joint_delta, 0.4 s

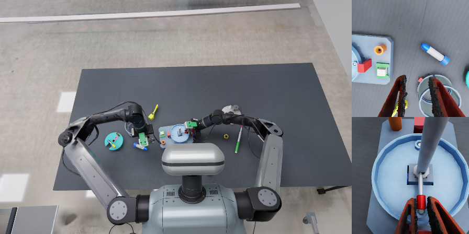R joints 19 149 -78 2 -43 -36, 406 -12 89, -8 70 -71, 99 12 0, 8. L joints -44 135 -55 -9 90 89, 341 217 217, -14 -2 -99, -17 98 0, 23. Camera 23 44 1189, 40 1 -92, -3 -100 -2

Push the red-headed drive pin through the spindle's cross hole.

R499509499492499511492 L500500500500500500499
